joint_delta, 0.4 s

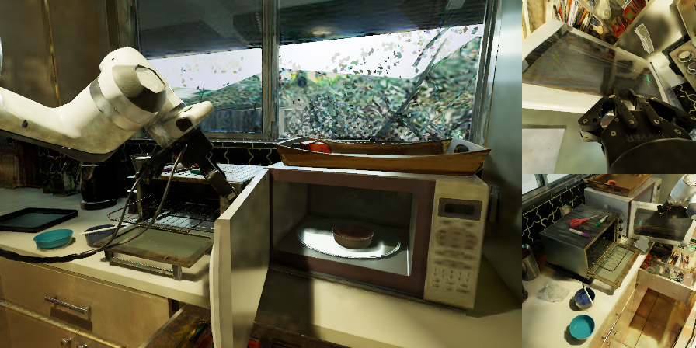R joints -126 43 118 -129 -74 121 69, 530 -267 269, 40 -44 -81, 73 68 -1, 30. Camera 32 -610 437, 86 48 -18, 49 -87 -1

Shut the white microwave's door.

R542574376594466567308499
